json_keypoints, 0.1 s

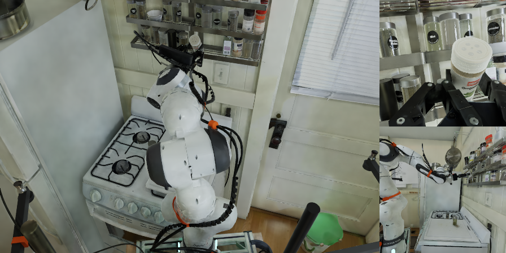R 614 -48 611, 81 -53 25, -52 -85 -13, 42. Camera -558 76 1236, 73 -6 -68, -8 -100 0
{"arm": {"points": [516.3, 16.0, 581.8, 629.7, -21.3, 615.4, 597.5, -74.2, 607.2]}}

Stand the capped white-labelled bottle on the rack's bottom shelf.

{"arm": {"points": [521.2, 12.9, 578.4, 624.9, -40.7, 608.5, 613.0, -60.3, 605.5]}}
